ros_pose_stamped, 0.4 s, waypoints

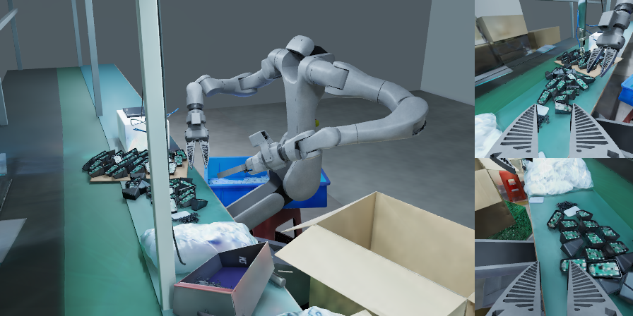R 378 -141 99, 14 62 -77, 97 -26 -3, 51. L 359 156 172, 60 -66 -46, -78 -61 -13, 63. Camera 883 1682 818, -33 -88 -34, -94 35 0
right_pose: {position: {x: 0.3778, y: -0.1411, z: 0.0987}, orientation: {x: -0.749, y: -0.570, z: -0.260, w: 0.216}}
right_gripper: {position: 0.0508}
left_pose: {position: {x: 0.3589, y: 0.1556, z: 0.1722}, orientation: {x: 0.754, y: -0.403, z: 0.489, w: 0.175}}
left_gripper: {position: 0.0629}

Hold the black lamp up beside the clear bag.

right_pose: {position: {x: 0.3929, y: -0.2259, z: 0.0676}, orientation: {x: -0.805, y: -0.485, z: -0.291, w: 0.176}}
right_gripper: {position: 0.0541}
left_pose: {position: {x: 0.3588, y: 0.1554, z: 0.1721}, orientation: {x: 0.753, y: -0.403, z: 0.489, w: 0.176}}
left_gripper: {position: 0.0635}
